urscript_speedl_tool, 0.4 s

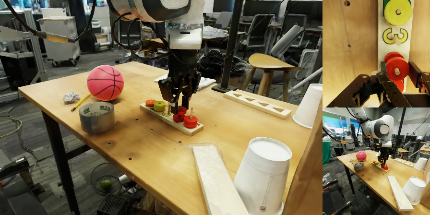R 55 256 520, 1 100 0, 74 0 67, 35. Camera 305, 1 44 90, 100 -2 0

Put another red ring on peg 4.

speedl(in_tool([0.000, 0.000, 0.021, 0.01, 0.00, 0.00]), a=5)
rq_move(105)
